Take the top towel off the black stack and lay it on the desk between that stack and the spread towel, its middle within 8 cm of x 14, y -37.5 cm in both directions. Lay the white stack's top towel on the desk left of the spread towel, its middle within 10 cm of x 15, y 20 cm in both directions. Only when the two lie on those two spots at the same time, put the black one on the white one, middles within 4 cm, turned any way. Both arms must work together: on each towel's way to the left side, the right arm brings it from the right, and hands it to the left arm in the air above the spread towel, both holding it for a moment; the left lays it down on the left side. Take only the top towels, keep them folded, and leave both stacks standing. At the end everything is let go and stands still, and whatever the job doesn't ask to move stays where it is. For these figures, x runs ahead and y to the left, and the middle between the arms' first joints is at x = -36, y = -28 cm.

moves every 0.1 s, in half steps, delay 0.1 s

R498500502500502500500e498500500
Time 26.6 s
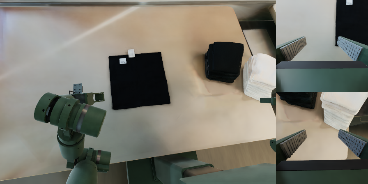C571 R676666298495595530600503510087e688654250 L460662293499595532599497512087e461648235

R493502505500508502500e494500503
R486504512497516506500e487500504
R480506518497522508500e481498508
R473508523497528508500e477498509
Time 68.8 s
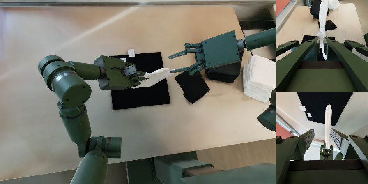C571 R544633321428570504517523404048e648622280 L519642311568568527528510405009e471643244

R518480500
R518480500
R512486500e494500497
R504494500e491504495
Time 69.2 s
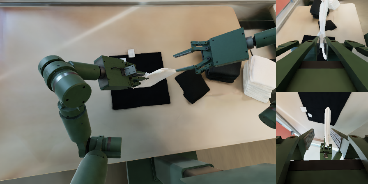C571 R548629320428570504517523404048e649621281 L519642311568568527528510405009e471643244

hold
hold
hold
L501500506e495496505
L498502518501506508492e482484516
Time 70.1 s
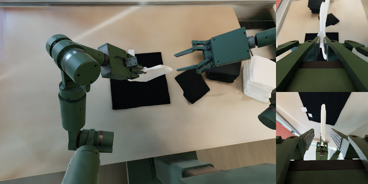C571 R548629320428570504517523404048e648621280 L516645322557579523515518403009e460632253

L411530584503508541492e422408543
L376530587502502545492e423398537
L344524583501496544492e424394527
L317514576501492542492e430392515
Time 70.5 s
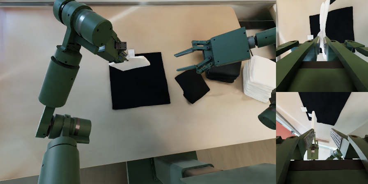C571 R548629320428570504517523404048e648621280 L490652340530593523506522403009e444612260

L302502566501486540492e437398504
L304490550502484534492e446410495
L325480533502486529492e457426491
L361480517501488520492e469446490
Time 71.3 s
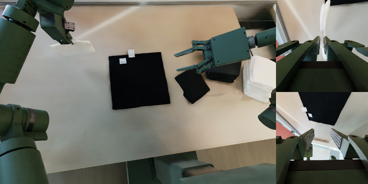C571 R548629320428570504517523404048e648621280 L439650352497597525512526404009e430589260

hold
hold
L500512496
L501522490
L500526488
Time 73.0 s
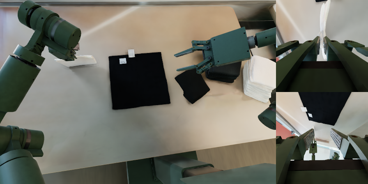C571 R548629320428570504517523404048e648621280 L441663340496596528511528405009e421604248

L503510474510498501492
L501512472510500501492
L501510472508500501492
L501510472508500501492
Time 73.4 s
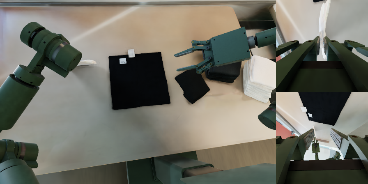C571 R548629320428570504517523404048e648621280 L442665335495593535511536407009e417608240

L501508478508500501492
L501510478508500501492
L503512476512500501492
L501514474514500502492
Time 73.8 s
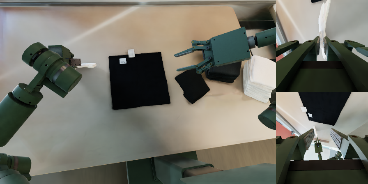C571 R548629320428570504517523404048e648621280 L442666331495591542511542410009e413611233

L501514472512500501492
L501514472512500501492
L500510484506500501492
L500512482506498501492
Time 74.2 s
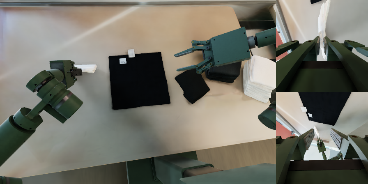C571 R548629320428570504517523404048e648621280 L443669326494587550510550414009e409614221

L502512480512498501492
L503518474512500501492
L501518474512500501492
L501518474512500501492
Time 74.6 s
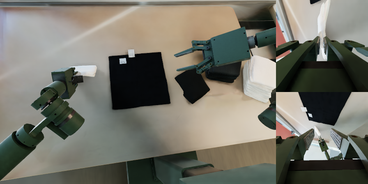C571 R548629320428570504517523404048e648621280 L443670322493582557510558419009e407617213

L503520474512500501492
L503522476512500501492
L501524476512500501492
L501524476512500501492
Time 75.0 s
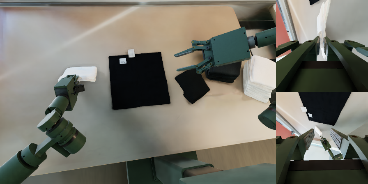C571 R548629320428570504517523404048e648621280 L444674318492575566509566425009e407621201

L503524476512500501492
L503524478512498501492
L502524480510498501492
L502522482510500499492
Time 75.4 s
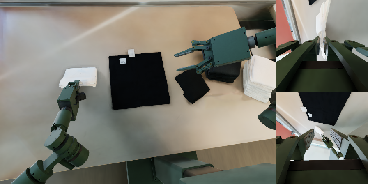C571 R548629320428570504517523404048e648621280 L444678314491568573508573432009e411627188

L500520484510500499492
L500520484508500501492
L502516486506500501492
L500514488506498501492
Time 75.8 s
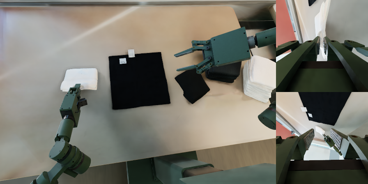C571 R548629320428570504517523404048e648621280 L445681311491562578507578438009e416631177

L499514492
L501514492504500500492e510504481
L501510494
L499510492504500500492
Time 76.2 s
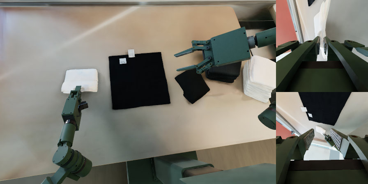C571 R548629320428570504517523404048e648621280 L445684309490559580506581441009e420633172

L499508496
L499510494502498498492
L500508496
L500508496502500500492
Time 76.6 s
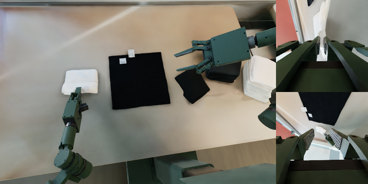C571 R548629320428570504517523404048e648621280 L445685309490557581507582443009e422634169

L500506496
L500506496502498500492
L500504498
L500506496502500498492
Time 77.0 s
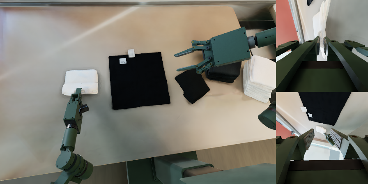C571 R548629320428570504517523404048e648621280 L445686308489556582506583444009e424636167

L499506496
L499506496502500500492
L500504498
L498506498
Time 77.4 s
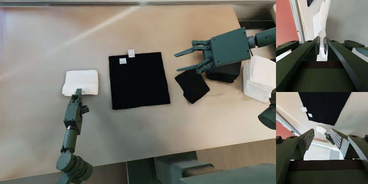C571 R548629320428570504517523404048e648621280 L445687308490554583506584446009e426636164

L498506498502498500492
L500506496
L500506496502500498492e503498492
L500504498
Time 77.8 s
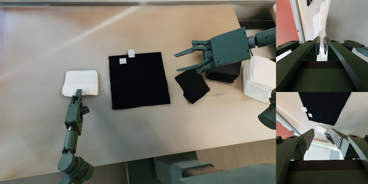C571 R548629320428570504517523404048e648621280 L445688307490553584506585447009e428637163

L498504498
hold
hold
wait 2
L502500498500500500532
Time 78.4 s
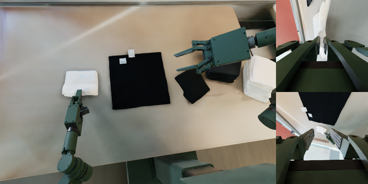C571 R548629320428570504517523404048e648621280 L445688307490553584506585447009e428637162

L502500498500498500532
L503500490500498500528
L504498484500500500509
L503500476
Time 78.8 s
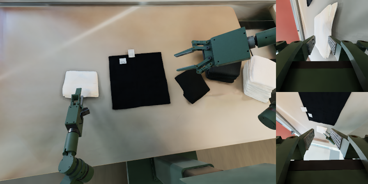C571 R548629320428570504517523404048e648621280 L445688305489553584507585447039e429636160

L503500472
L503502472
L503502476
L503494476
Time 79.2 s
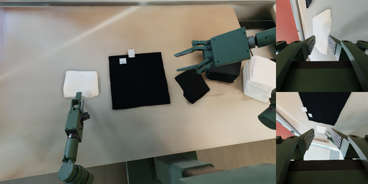C571 R548629320428570504517523404048e648621280 L446688300489553584506585447039e431635155

L503488476502500500500
L503486476504500500500
L501488478
L500484488506498501500
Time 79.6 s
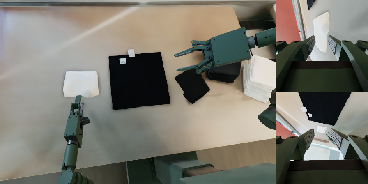C571 R548629320428570504517523404048e648621280 L447685296490551585506586449039e434633149

L501476494510500501500
L499474494510500501500
L499474496512498501500
L499472496512498501500
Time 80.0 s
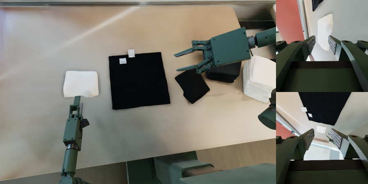C571 R548629320428570504517523404048e648621280 L447680294489545589505589456039e440632144

L497478496508498501500e529500481
L498492498
hold
hold
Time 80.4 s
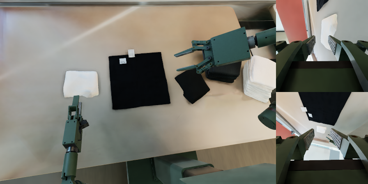C571 R548629320428570504517523404048e648621280 L447677294489540591505591460039e446633140

hold
L496498501e502502500
L487498506500496498500e501506506
L476498513501490494500e500514512
L466498518501486490500e501520520
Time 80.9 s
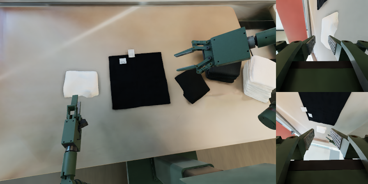C571 R548629320428570504517523404048e648621280 L445677295487541590508591460039e446634141

L457498523501482488500e501526526
L452498528502478484500e501530536
L452500532500478480500e501534542
L451504534499478478500e502536551
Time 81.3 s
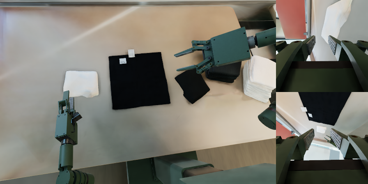C571 R548629320428570504517523404048e648621280 L434677301477543587526589463039e446641149

L457506535499476474500e501538557
L467510538498478471500e502538563
L481512540494480467500e501536571
L497512542494484465500e501534577
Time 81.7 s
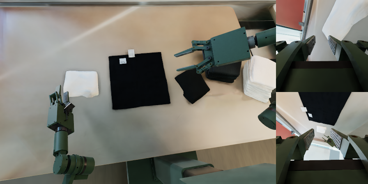C571 R548629320428570504517523404048e648621280 L426681308473552581552579467039e446648163

L516510546495488463500e500530581
L534506549491492463500e499526589
L554498551491498461500e500522595
L574488550491504461500e500514595
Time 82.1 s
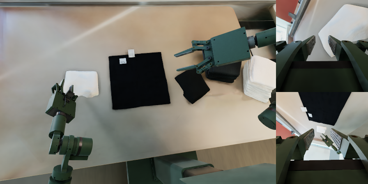C571 R548629320428570504517523404048e648621280 L434683318486564576574558466039e446653181

L591476546489510462500e500508597
L605462543488516464500e500502601
L614448536490522467500e500494597
L620436525492528469500e501488593
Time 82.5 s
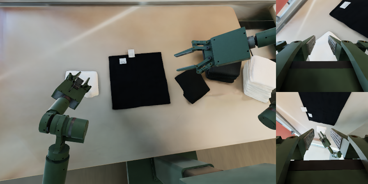C571 R548629320428570504517523404048e648621280 L456677326513571569582531452039e446654201

L621426513493530473500e501482591
L619418501493534479500e499476589
L612414488494538481500e499472587
L604410477498538486500e500470579
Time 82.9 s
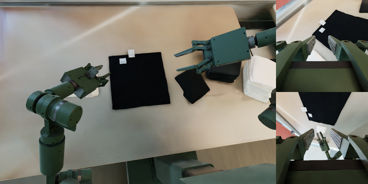C571 R548629320428570504517523404048e648621280 L479663325539571559573515433039e446650218

L591414467497538490500e501466573
L579418462499538494500e502464569
L566424458500536496500e501466559
L552434456502532498500e502468551
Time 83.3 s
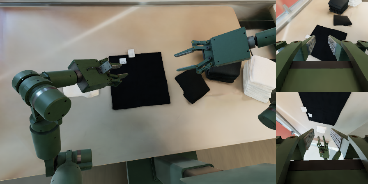C571 R548629320428570504517523404048e648621280 L500643316561568540549508413039e446642234

L540444457502528500500e501470540
L531454462502526502500e502474534
L522466470502520502500e501478526
L515476478502514500500e502486516
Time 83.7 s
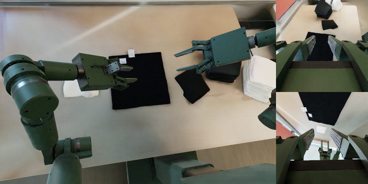C571 R548629320428570504517523404048e648621280 L507633308567568529532509406039e446637242

L508486487502508500500e501494508
L502494496e501498504
hold
hold
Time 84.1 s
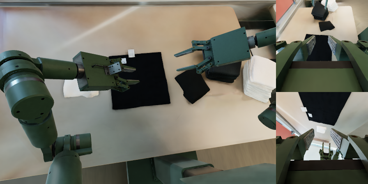C571 R548629320428570504517523404048e649622280 L508632306568568527529510405039e446635244

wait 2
R518516504505500495500e510508499
R561560512514500482500e535526496
R613610514527496465500e564548490
R655646503532492452500e587562481
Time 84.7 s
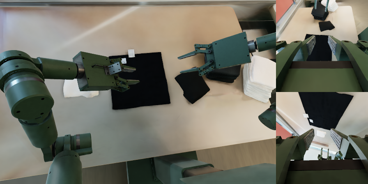C571 R561642322439578512522531408048e656627278 L508632306568568527529510405039e446635244

R678660480531486443500e602566470
R683656454527478443500e606562461
R667634436521476448500e598554456
R633600436513478457500e577538461
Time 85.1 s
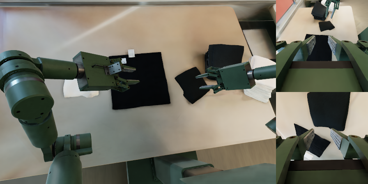C571 R599674314472593524549535420048e674638273 L508632306568568527529510405039e446635244

R580558456505486474500e545520475
R531522482501496490500e517508490
R506504497
hold
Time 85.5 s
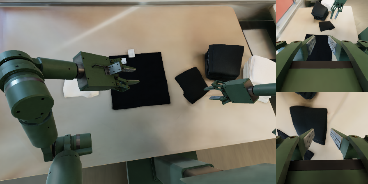C571 R609681308482595525557531424048e682642268 L508632306568568527529510405039e446635244

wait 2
R500510502
R498520502
R500522502
R500520502500502500500
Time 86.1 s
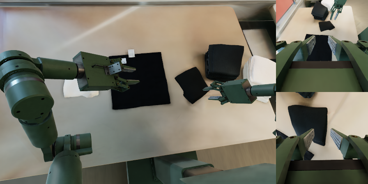C571 R609684309482595525557531424048e683643267 L508632306568568527529510405039e446635244

R500518502
R500516502
R500514502
R500512500
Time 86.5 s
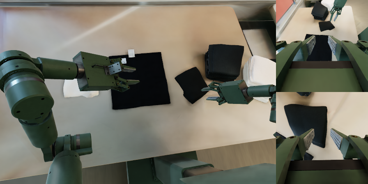C571 R608687309482595525556531423048e684644266 L508632306568568527529510405039e446635244

R500510500
R500508500
R500508502
R498508502
